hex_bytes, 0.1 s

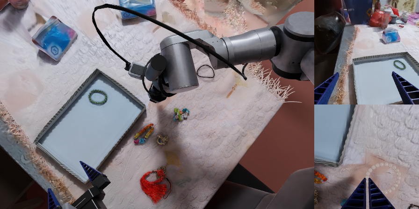R 2 793 235, -23 97 9, 35 0 94, 7. L -235 664 -44, -62 29 73, 75 -5 66, 103. Camera 861, 0 97 22, 100 0 0

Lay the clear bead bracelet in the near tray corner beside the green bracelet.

8097F2804800800800FFF800800800800800800000
